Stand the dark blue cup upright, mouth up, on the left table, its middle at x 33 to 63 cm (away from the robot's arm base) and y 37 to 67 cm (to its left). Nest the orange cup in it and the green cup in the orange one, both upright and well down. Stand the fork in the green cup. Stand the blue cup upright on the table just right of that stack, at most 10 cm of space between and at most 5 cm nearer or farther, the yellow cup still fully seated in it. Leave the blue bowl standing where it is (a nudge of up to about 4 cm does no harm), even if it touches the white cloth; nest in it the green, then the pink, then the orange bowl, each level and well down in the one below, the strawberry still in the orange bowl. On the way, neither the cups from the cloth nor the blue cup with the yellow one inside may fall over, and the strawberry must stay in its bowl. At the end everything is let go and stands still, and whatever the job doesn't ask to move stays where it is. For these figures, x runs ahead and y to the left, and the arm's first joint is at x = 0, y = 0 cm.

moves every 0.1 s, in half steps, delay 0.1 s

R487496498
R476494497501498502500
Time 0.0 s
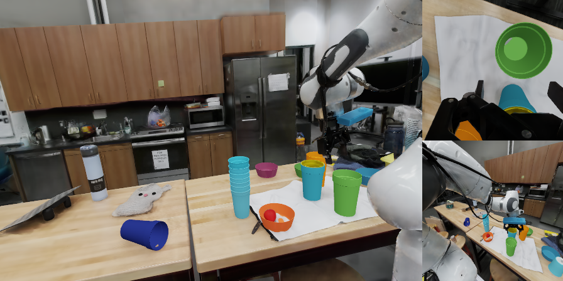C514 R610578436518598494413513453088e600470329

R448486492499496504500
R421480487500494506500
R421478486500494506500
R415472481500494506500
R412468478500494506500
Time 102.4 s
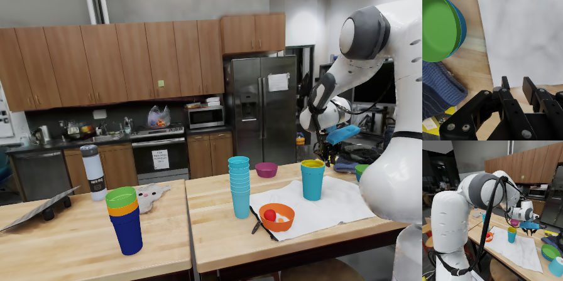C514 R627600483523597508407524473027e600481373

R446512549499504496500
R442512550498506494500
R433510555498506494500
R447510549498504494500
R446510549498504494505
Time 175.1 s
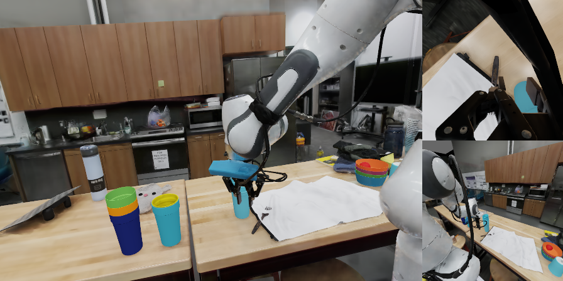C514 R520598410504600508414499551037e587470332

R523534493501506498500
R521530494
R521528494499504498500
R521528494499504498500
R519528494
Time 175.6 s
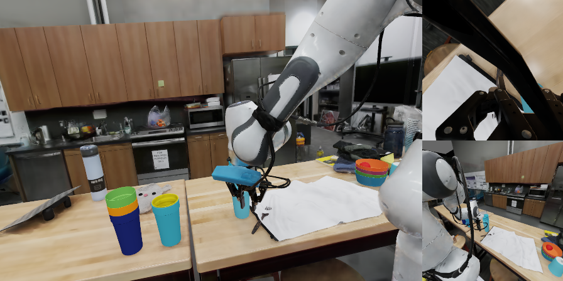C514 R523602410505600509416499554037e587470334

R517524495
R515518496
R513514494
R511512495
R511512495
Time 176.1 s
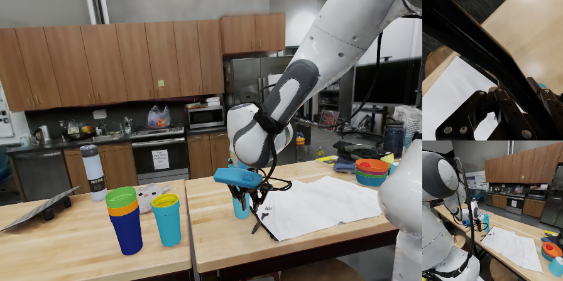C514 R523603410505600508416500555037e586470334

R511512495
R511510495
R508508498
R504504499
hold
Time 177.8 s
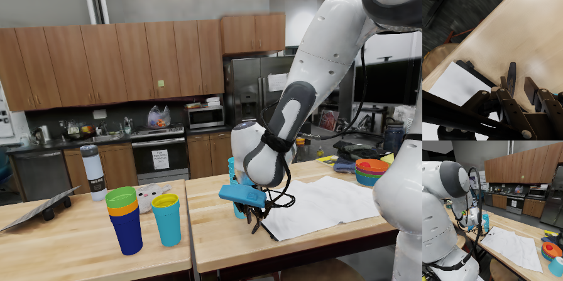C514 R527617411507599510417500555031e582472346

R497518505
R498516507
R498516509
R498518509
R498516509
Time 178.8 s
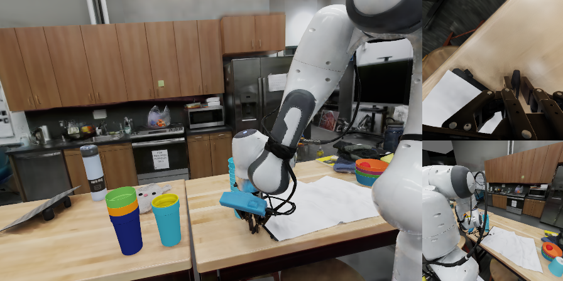C514 R527622411506599509417500556021e581473352

R498500509
R500502506
hold
hold
hold
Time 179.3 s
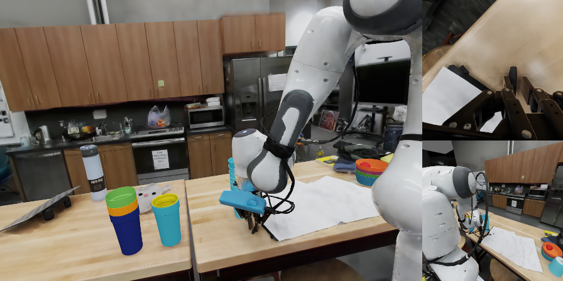C514 R527623413506599509417500556021e581473353

R501498496500500500479
R501498496500500500479
R501496496500500500482
R501498496500500500492
R501498498500500500492
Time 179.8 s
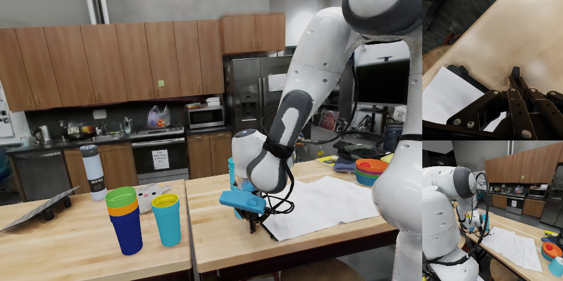C514 R526623413506599509417500555009e580474353

R503498497501500498492
R503498497
R504498499
R504498499
R504498501
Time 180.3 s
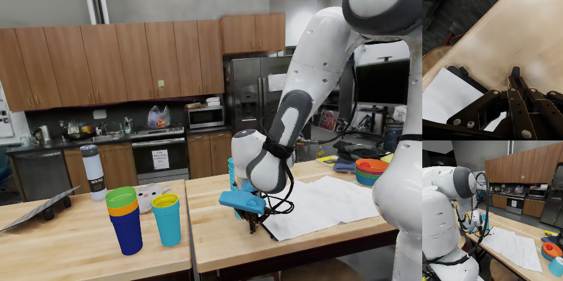C514 R526623412506599508416500555009e580473353

R504498501
R502498501
hold
hold
hold
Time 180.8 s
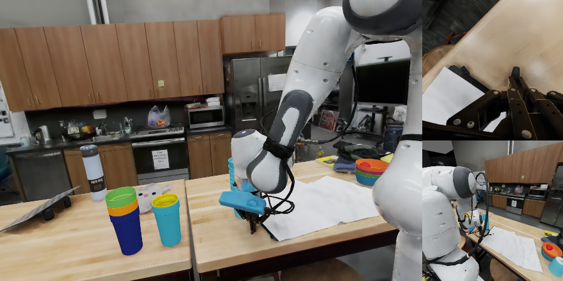C514 R527623412507599509417501555009e580473353

hold
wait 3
R501488498
R501476498
R503444495
R502416491
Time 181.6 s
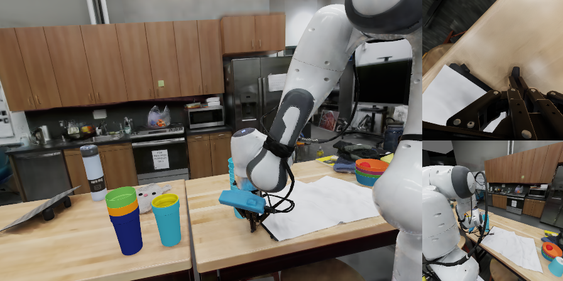C514 R527621413507599509417501556009e581473350

R502380487
R503354482
R501340481501496504492
R499334482
R489336484496496507492
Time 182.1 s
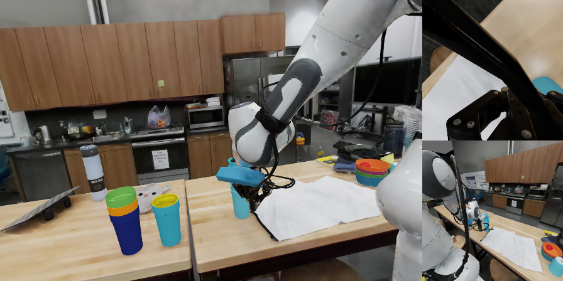C514 R527599411508599509418501557009e588470331

R482342487492496509492
R466348491486496510492
R454354493485498513492
R438362495480498516492
R428368496478498517492
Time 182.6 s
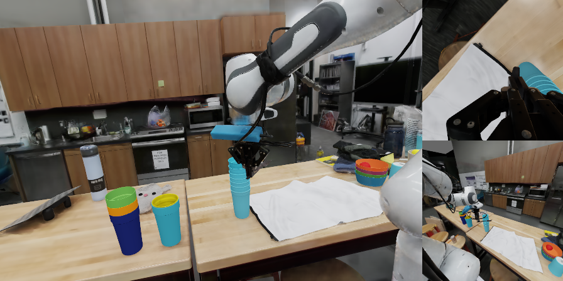C514 R524569408504600507418500558009e596471315

R407386496473496520492
R389400497467496524492
R381430499465496525492
R380454504463498523492
R381470507463498523492
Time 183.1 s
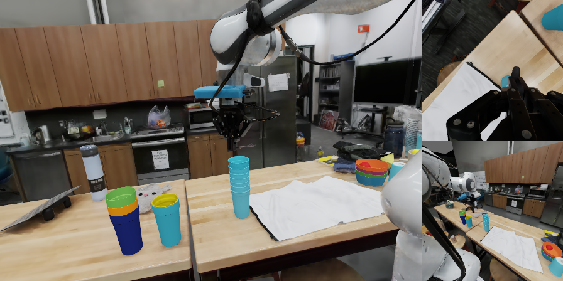C514 R510547405492599494419497559009e595471319

R407484510472498517492
R405484511472498519492
R400480506471500521492
R390474501469500523492
R410480505474500518492
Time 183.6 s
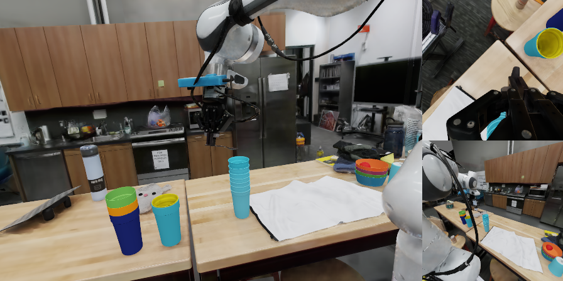C514 R494542403481596478420497559009e590470330

R408484506474502518492
R402486506470502519492
R388484503467502522492
R410490507474502518492
R407492510474502518492
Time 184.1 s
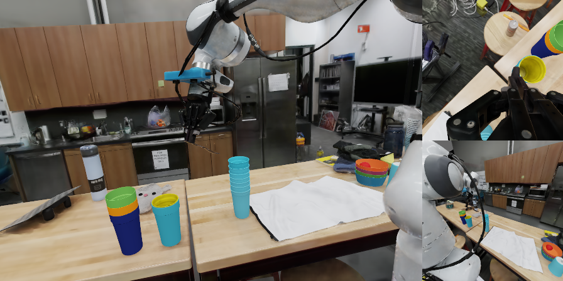C514 R480538401471589465420497560009e585470339

R400492508473502520492
R389488505469504523492
R410492507474504518492
R407494510474504518492
R400492508473504520492
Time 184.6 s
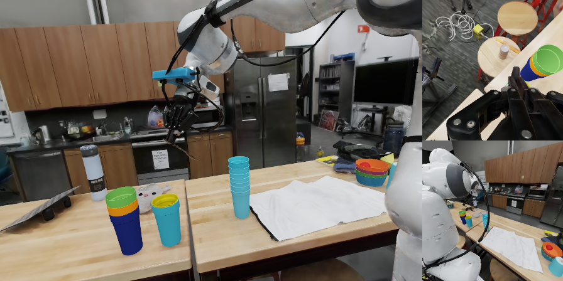C514 R466537400462580454421498562009e579473348

R387488506469504523492
R407494510475504520492
R404494513475504520492
R396492516473506522492
R385488513470506525492
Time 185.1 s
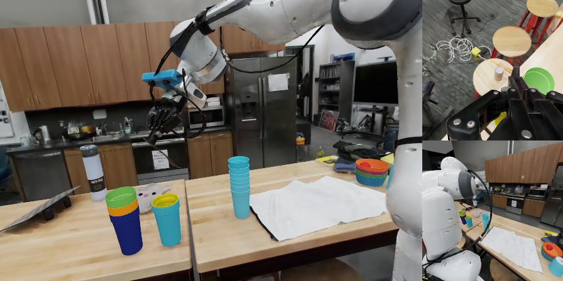C514 R452535397454568444422499562009e573476356

R405494517476506519492
R402496520476506519492
R395494520473508522492
R389492520472508525492
R404496522477508521492
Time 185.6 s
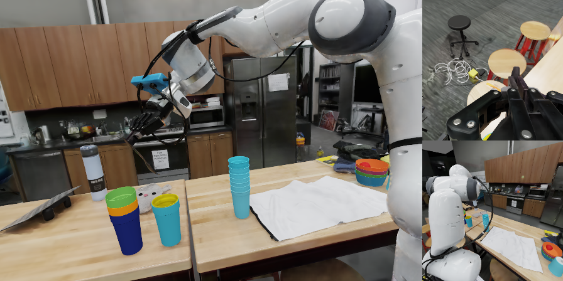C514 R438533395447555435422500563009e567481364

R414500525478508519492
R422498525482508518492
R428496525482508518492
R434496525484508515492
R441498527486508515492
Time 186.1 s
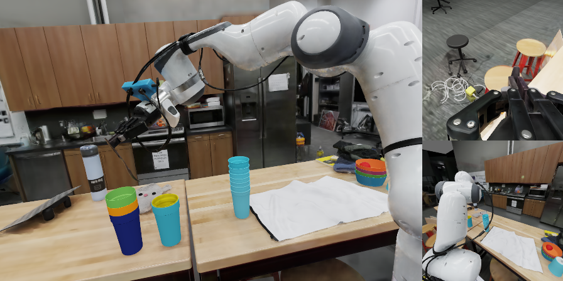C514 R427533394443544430423501563009e561487370

R448498530487508514492
R453498530489510514492
R455498530491510511492
R456500527491508511492
R458500527491508511492
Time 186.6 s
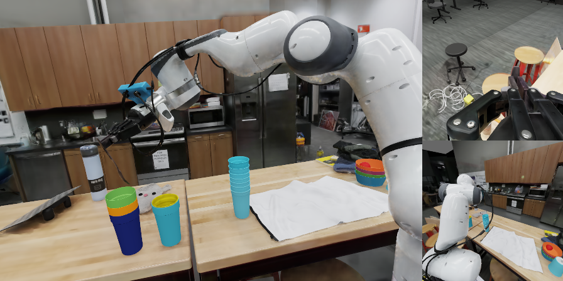C514 R422533393441538429423502564009e559490373

R462500528491508511492
R469500530493508510492
R473500531494508508492
R476500532494508508492
R477500529496508507492
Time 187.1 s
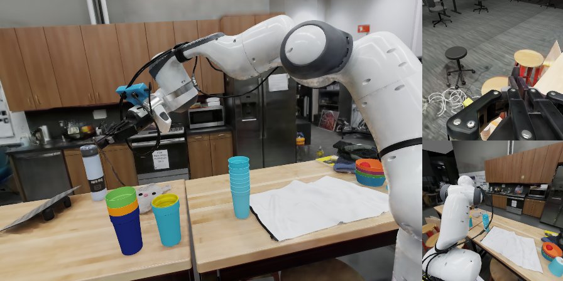C514 R419533393441536428423502564009e557492374

R477500529496508507492
R482502524496506507492
R489502518497504505492
R495500512
R500498506
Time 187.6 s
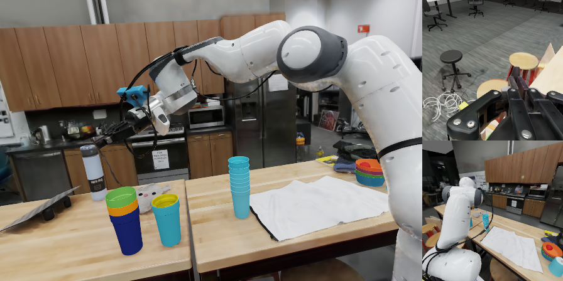C514 R416533396438533429425501566009e556493375

R502496501
R503496497
R503498495
R503500497
R503502497
